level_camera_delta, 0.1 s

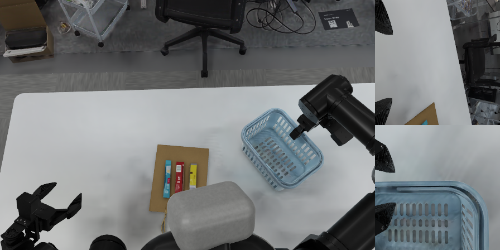R 401 1160 447, -1 100 0, -81 -1 -58, 47. L -407 1106 237, 32 57 76, 93 -3 -37, 92. Camera 1295, -1 92 38, 100 1 0

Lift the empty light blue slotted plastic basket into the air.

R502507497499500500501
